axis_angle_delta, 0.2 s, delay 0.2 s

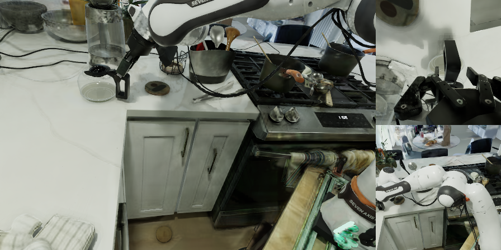R 772 262 98, 40 28 -88, -57 82 0, 62. Camera 215 635 445, 44 -64 -63, -74 -66 15

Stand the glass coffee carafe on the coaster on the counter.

position: 1.1 0.6 -0.3; rotation: 0.36 -0.76 -0.54 0.8; gripper: 2.2
